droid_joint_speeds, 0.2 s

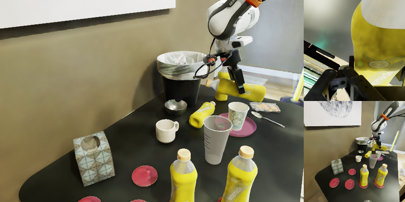R joints -5 18 -15 -119 -6 115 129, 443 -199 221, -39 -3 -92, 52 -83 -19, 61. Camera 219 573 564, 61 -65 -46, -75 -66 -5

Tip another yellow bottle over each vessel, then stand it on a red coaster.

[-0.16, 0.05, -0.12, 0.07, 0.09, -0.28, -0.09, 0.76]
